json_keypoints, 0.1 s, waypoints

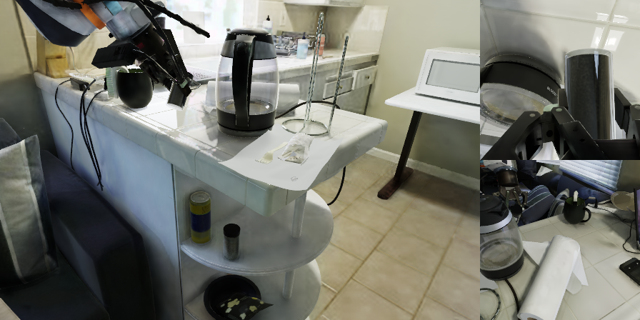R 566 176 102, 52 -20 -83, 10 98 -17, 44. Camera 44 -370 281, 74 51 -44, 58 -81 3
{"arm": {"points": [503.0, 199.7, 201.7, 562.7, 144.4, 107.9, 569.0, 206.8, 96.8]}}

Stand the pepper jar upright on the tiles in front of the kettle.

{"arm": {"points": [441.7, 184.2, 175.4, 527.8, 143.0, 101.6, 533.7, 165.7, 99.6]}}
